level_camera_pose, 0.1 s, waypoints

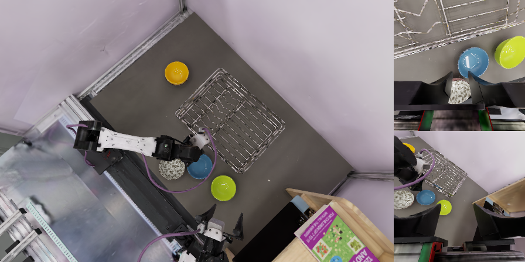R 102 859 -130, 35 27 89, 90 -36 -25, 89. L -18 1100 74, 50 85 15, 54 -18 -82, 39. Camera 1199, 0 99 16, 100 0 0
R525715218535527589590464475089 L495775269550585515554482418039

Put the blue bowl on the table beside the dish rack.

L496779269551585514554482418039
